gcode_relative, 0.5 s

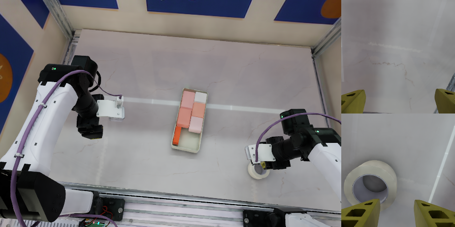R 207 -258 72, 0 17 -98, 98 19 3, 33. L 258 302 157, -5 -2 -100, -98 -19 6, 71. Camera 40 59 802, 38 2 -92, 8 -100 1

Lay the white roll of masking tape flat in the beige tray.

T1 G91 G1 X-3.5 Y-5.2 Z-7.8 A-0.1 B0.7 C1.0 S31.9
T2 G91 G1 X0.0 Y0.0 Z0.0 A0.0 B0.0 C0.0 S71.6
